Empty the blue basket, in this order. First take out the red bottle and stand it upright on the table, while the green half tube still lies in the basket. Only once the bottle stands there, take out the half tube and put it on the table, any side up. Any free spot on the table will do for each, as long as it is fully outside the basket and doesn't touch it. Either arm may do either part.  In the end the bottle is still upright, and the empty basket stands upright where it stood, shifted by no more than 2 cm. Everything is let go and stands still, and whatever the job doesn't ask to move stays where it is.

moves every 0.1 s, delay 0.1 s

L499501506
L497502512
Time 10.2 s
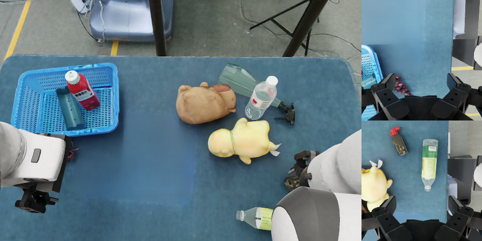C567 R554645266499600497493497400085e545557150 L427640274501600500495500400085e419558156

L493505529
L488509545
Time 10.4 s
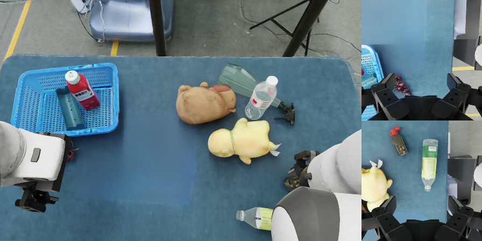C567 R554645266499600497493497400085e545557150 L427640276502600502495502400085e419557157

L482514565
L478519580496501501500
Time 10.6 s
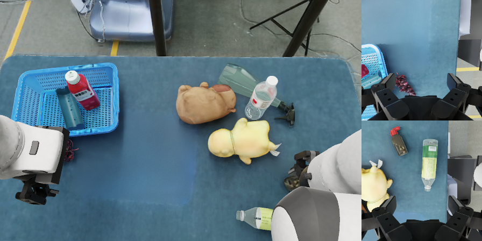C567 R554645266499600497493497400085e545557150 L426640282503600504496504400085e419555162

L475522590496501502500
L474524595495501503500
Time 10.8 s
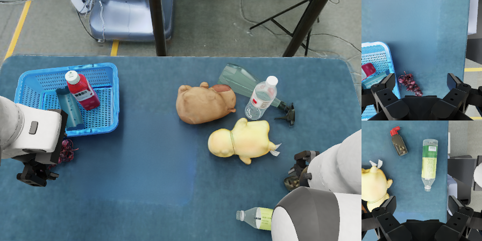C567 R554645266499600497493497400085e545557150 L423641293503600504496504400085e420552174

L474525596495501503500
L474523595496502503500
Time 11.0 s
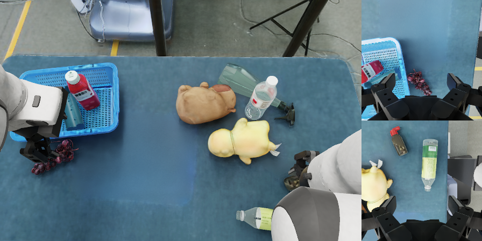C567 R554645266499600497493497400085e545557150 L420644306502600502497502400085e420550188

L474522595497502502500
L474520594498502502500
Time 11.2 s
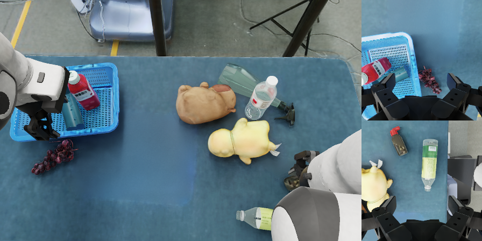C567 R554645266499600497493497400085e545557150 L417647319501600501496501400085e421550203

L475519593
L477519593
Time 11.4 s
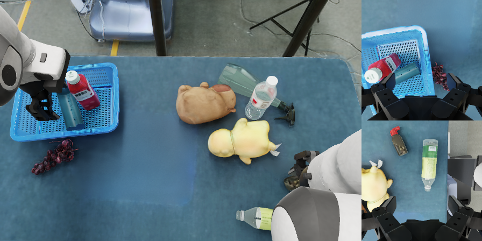C567 R554645266499600497493497400085e545557150 L413649332499600502496502400085e421553215

L481518585
L483517577497501499500
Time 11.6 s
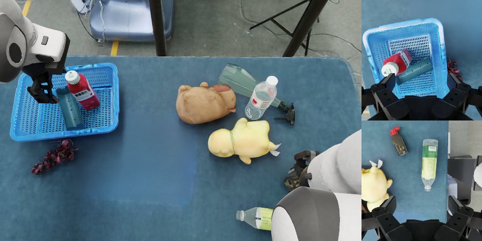C567 R554645266499600497493497400085e545557150 L409651344499600502496502400085e421557226

L488514559497501499500
L492511544497501498500
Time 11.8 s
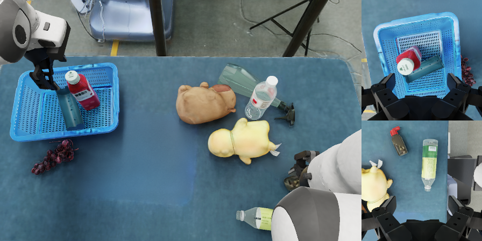C567 R554645266499600497493497400085e545557150 L407653354498600502496502400085e420562235

L496507526497501498500
L499503514498501498500
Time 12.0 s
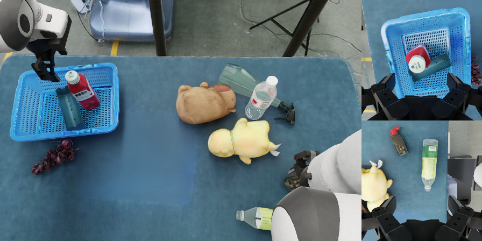C567 R554645266499600497493497400085e545557150 L406655359498600501496501400085e420566241

L500501506
L501501502
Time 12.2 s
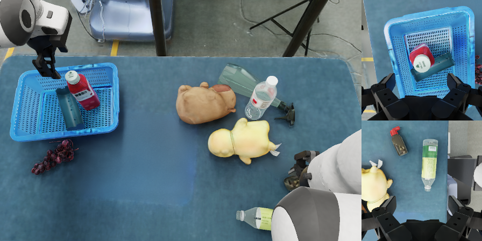C567 R554645266499600497493497400085e545557150 L406655360498600501495501400085e420567242

L501502500498501498500
L501502500498501498500
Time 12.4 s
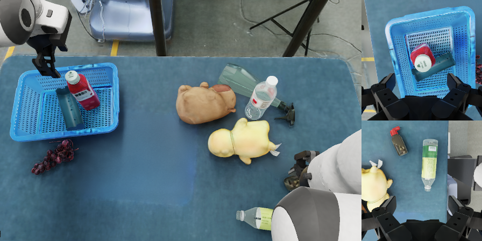C567 R554645266499600497493497400085e545557150 L406654360498600501495501400085e420567242

L500503501
L500503502
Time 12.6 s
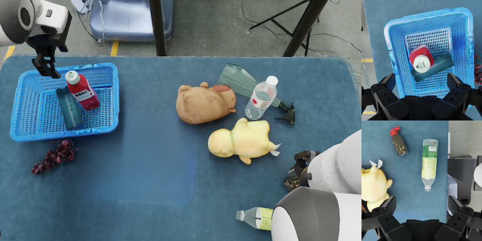C567 R554645266499600497493497400085e545557150 L406654360499600500495500400085e420567242

L500503502
L500502502
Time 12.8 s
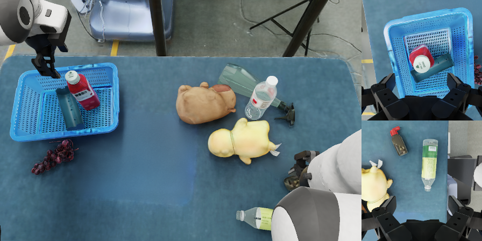C567 R554645266499600497493497400085e545557150 L406655360499600500495500400085e420567243

hold
hold
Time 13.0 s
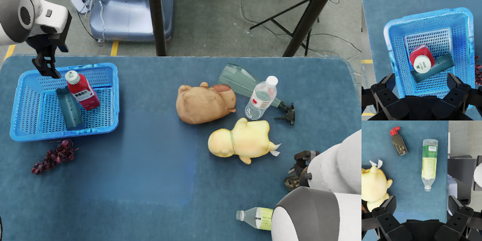C567 R554645266499600497493497400085e545557150 L406655360499600499495499400085e420568243

hold
hold
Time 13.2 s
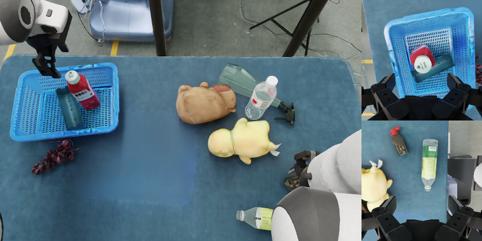C567 R554645266499600497493497400085e545557150 L406655360499600499495499400085e420568244

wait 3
L501504498
L501509499
L503523498
L505535498
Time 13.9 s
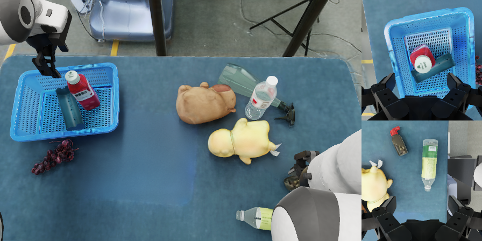C567 R554645266499600497493497400085e545557150 L406656360499600499495499400085e420568244

L505540499
L506539500
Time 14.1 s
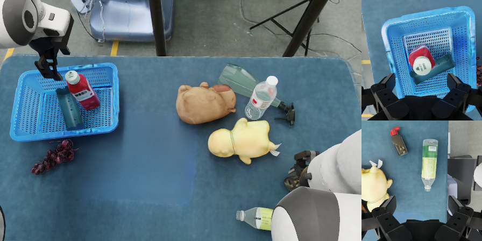C567 R554645266499600497493497400085e545557150 L406661360500600498495498400085e420569245

L506533500
L506526500
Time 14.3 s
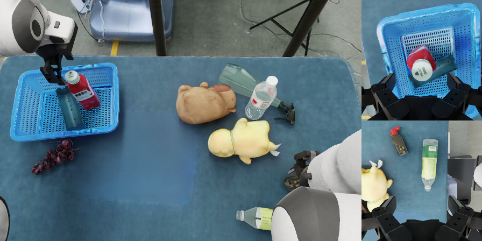C567 R554645266499600497493497400085e545557150 L406667360500600498495498400085e420570247

L505520500
L505517500
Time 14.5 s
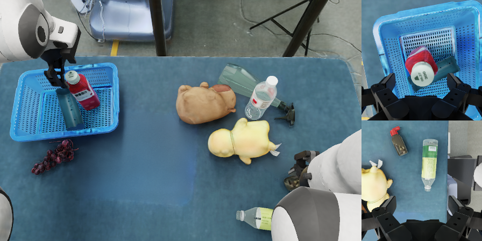C567 R554645266499600497493497400085e545557150 L406670360500600498495498400085e420571247

L504512500502500500460
L504508500502500500460
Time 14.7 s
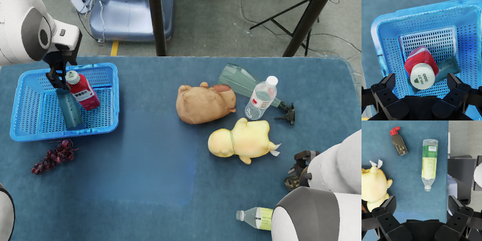C567 R554645266499600497493497400085e545557150 L406672360500600498495498400083e420572248

L505505500502500500460
L504504500502500500460
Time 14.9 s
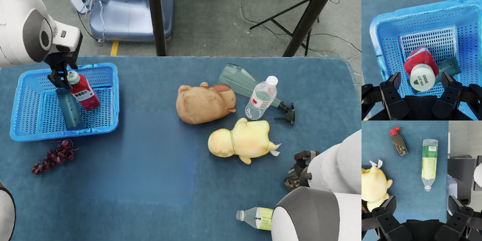C567 R554645266499600497493497400085e545557150 L406672360500600498495498400052e420572248

L504503500502500500460
L504504500502500500460
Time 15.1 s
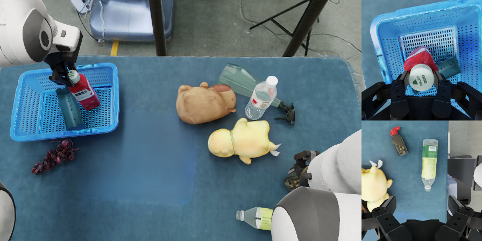C567 R554645266499600497493497400085e545557150 L406671360499600499495499400037e420572248

L504508498501500500463
L504507497500500500464
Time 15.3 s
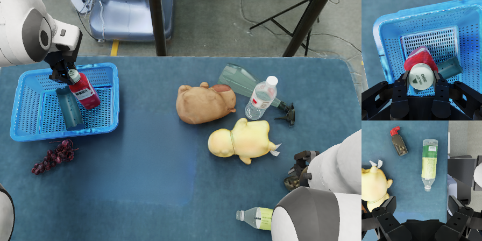C567 R554645266499600497493497400085e545557150 L406671361500600499495499400036e420571248

L504501496500500500464
L504495495
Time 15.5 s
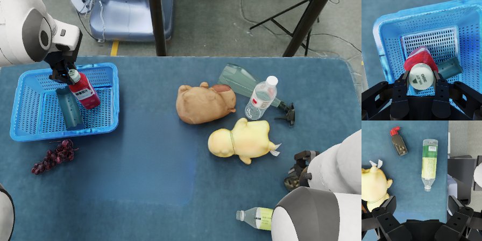C567 R554645266499600497493497400085e545557150 L406671361500600499495499400036e420571247

L504481494
L504466493
L504442493
L504420493
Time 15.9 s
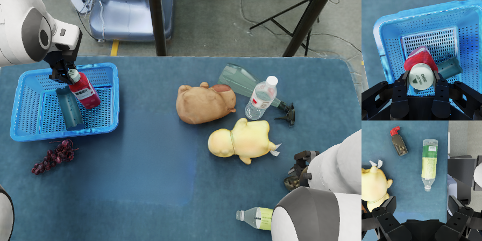C567 R554645266499600497493497400085e545557150 L407668360500600499495499400036e420570246

L503411495
L501411496
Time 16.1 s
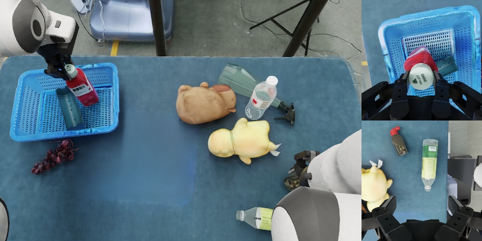C567 R554645266499600497493497400085e545557150 L407657360501600499494499400036e420568244

L500431497
L499451497
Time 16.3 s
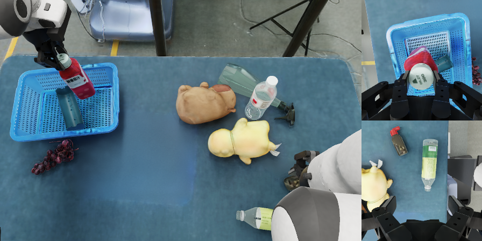C567 R554645266499600497493497400085e545557150 L408645360501600500494500400036e420566242

L498473498
L497486497
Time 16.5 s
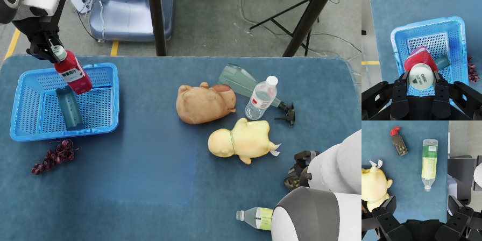C567 R554645266499600497493497400085e545557150 L408641360501600500494500400036e420566241

L497491497
L497491497
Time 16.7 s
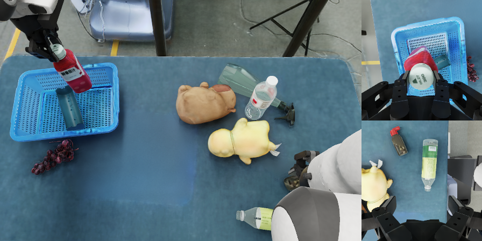C567 R554645266499600497493497400085e545557150 L408641360501600500494500400036e420566241

L497491498
L497491498
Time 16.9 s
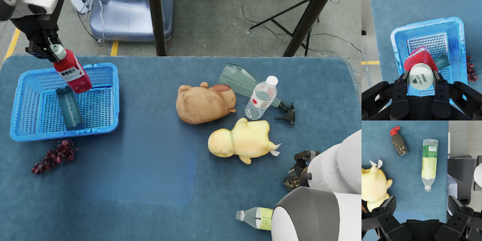C567 R554645266499600497493497400085e545557150 L408641360501600500494500400036e420566241

L497491498
L497492499
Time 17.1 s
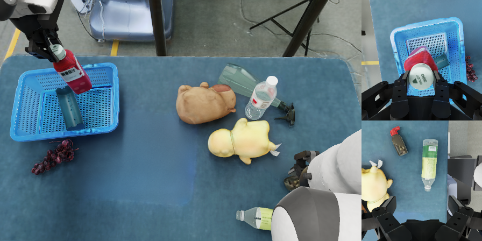C567 R554645266499600497493497400085e545557150 L408640360501600499494499400036e420566241

L496494499
L497497499
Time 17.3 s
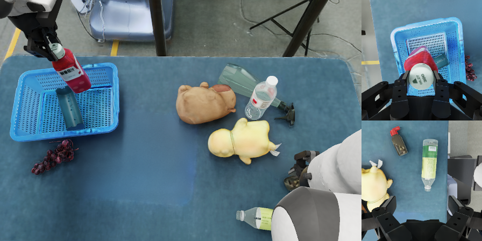C567 R554645266499600497493497400085e545557150 L408639360500600499494499400036e420566241

L498499499
hold
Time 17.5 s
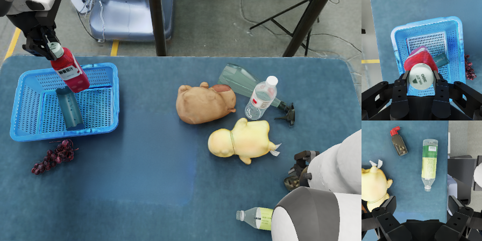C567 R554645266499600497493497400085e545557150 L407638360500600499495499400036e420566241

hold
hold
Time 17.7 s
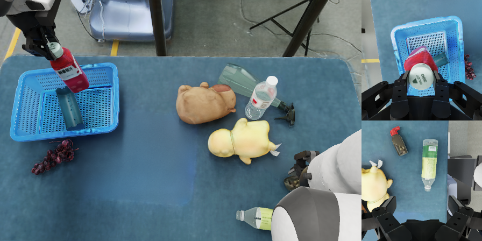C567 R554645266499600497493497400085e545557150 L407638360500600499495499400036e420566241

hold
L507501498
L512501497
L530500495
L545500492
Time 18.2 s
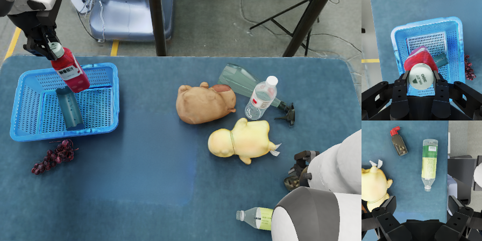C567 R554645266499600497493497400085e545557150 L409638360500600499495499400036e421566241

L565499488
L578499485
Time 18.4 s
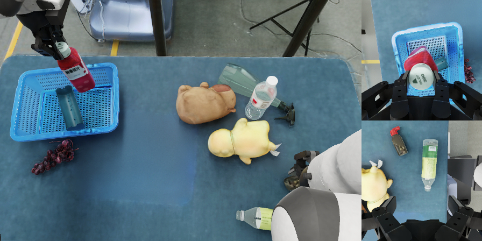C567 R554645266499600497493497400085e545557150 L417639360499600499495499400036e423565240

L585498482
L586498482
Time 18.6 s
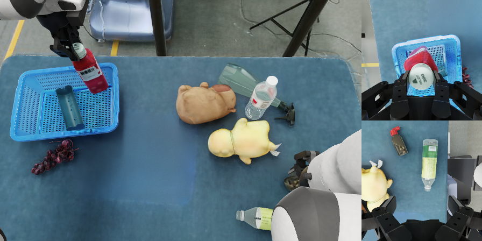C567 R554645266499600497493497400085e545557150 L430638358499600498495498400036e426565239

L582506484
L578515487
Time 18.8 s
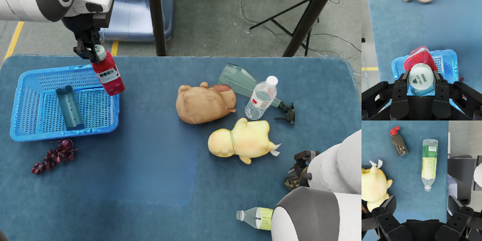C567 R554645266499600497493497400085e545557150 L444638356499600498495498400036e429564238

L561539492
L546559497
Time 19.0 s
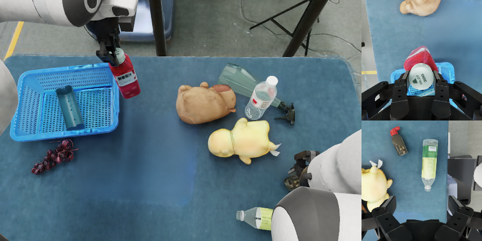C567 R554645266499600497493497400085e545557150 L456640353499600498495498400036e432564238

L524573501
L509580503
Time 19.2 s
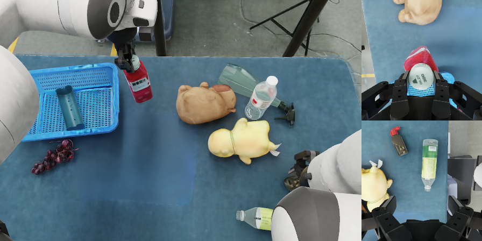C567 R554645266499600497493497400085e545557150 L461649353499600499495499400036e434565238

L501568504
L499553504
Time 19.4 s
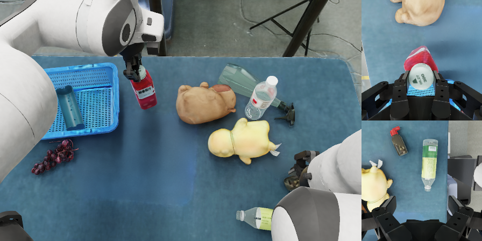C567 R554645266499600497493497400085e545557150 L462661353499600498495498400036e435567241

L499535504
L500523505
